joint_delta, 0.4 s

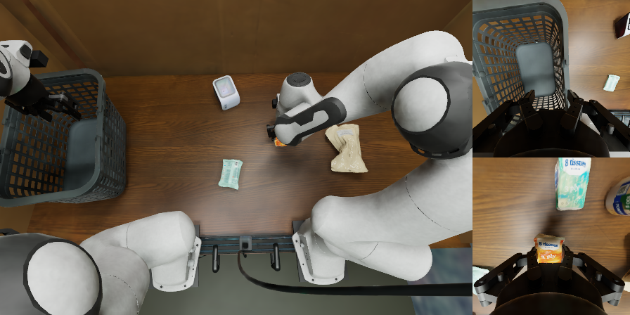R joints -30 19 38 -148 -27 154 -13, 394 -165 38, -12 -2 -99, 1 -100 2, 48. L joints 15 -26 18 -137 9 112 -17, 339 503 355, -1 0 -100, 0 -100 0, 72. Camera 7 38 907, 33 -1 -94, -4 -100 0

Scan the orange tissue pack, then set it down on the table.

R519530467504468531522524 L500500500500500500500499
